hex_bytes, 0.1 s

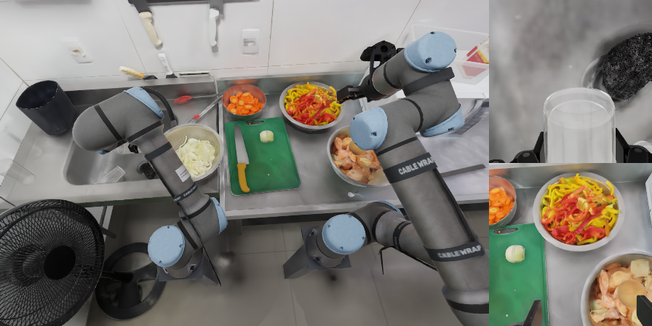R 344 556 558, -4 88 48, 100 1 6, 88. L -603 1085 743, -18 98 -4, -1 -5 -100, 63. Camera 978, -1 86 51, 100 1 0

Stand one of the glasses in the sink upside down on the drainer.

80080080080080080000076E83C7418028BE697BF4
